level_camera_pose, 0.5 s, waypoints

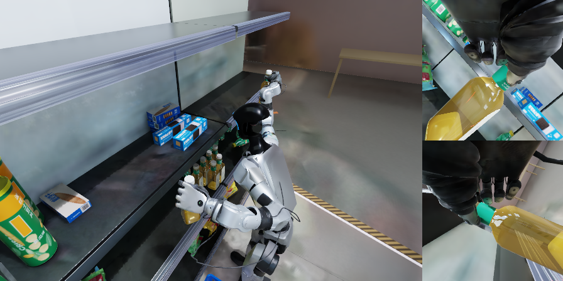R 316 380 1177, -57 4 82, -80 19 -56, 23, tips 0 -81 142, -2 -119 140, 8 -81 91, 20 -85 88, 33 -89 77. L -65 485 450, -5 58 81, -97 -22 10, 23, tips -34 101 112, -31 137 111, -15 99 72, 1 101 74, 16 98 65. Camera 953, 0 57 82, 100 0 0
R579595544443504582420519444023t500500500i500500500m500500500r500500500l500500500 L484621363495558581403478510023t500500500i500500500m500500500r500500500l500500500

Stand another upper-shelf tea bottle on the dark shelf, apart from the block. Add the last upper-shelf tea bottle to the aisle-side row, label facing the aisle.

R587627548482503598404520482000t500501500 L491649383526561575413481545000t500499500
